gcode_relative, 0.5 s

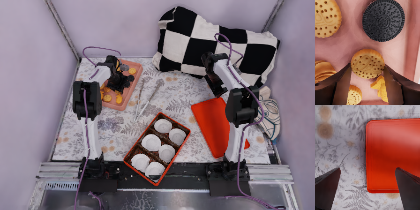R 413 -281 122, 14 -48 -87, -95 -30 1, 89. L 467 266 35, 30 -14 -95, -41 -91 1, 48. Camera -180 6 971, 50 2 -86, 1 -100 -2

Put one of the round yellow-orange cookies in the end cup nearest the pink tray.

T2 G91 G1 X-1.0 Y0.3 Z42.7 A0.2 B0.2 C-0.1 S35.0
